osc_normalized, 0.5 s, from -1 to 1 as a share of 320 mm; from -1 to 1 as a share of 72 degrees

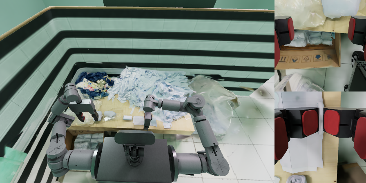R 379 -87 344, -1 1 -100, -100 6 1, 2. L 380 437 434, -1 1 -100, 2 -100 -1, 106. Camera -113 -12 1471, 63 1 -78, 3 -100 1

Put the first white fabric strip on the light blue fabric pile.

[-0.003, 0.000, 0.055, 0.000, 0.000, 0.000, 1.00, 0.000, 0.000, 0.000, 0.000, 0.000, 0.000, -1.00]
